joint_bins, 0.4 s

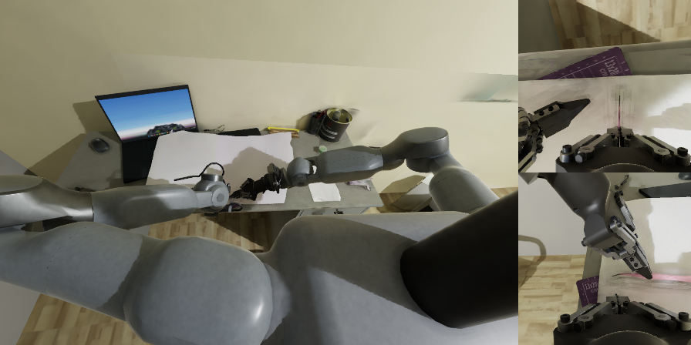R joints 14 68 -86 92 67 -4 -12, 373 227 19, -3 83 -56, 100 3 0, 0. L joints -27 -18 98 -126 75 -6 47, 417 265 24, 55 -4 -83, 7 100 0, 4. Camera -13 203 726, 58 -12 -80, -7 -99 10

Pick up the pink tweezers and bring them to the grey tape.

126 130 128 124 127 129 128 0 130 127 128 130 129 130 127 0
